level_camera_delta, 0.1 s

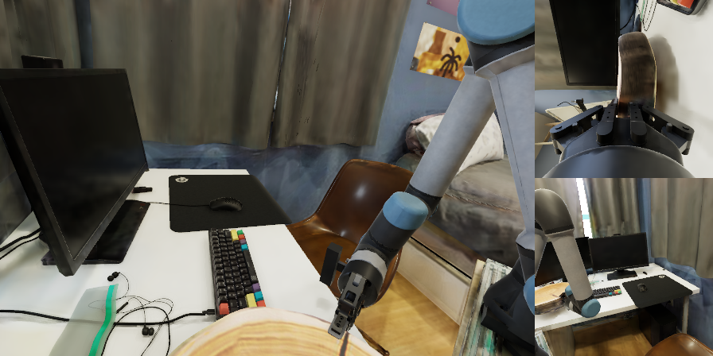R 155 357 291, -56 5 -83, 2 100 4, 17. Camera 454, 5 36 93, 99 -13 0

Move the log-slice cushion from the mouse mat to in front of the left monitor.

R496508500501500499484
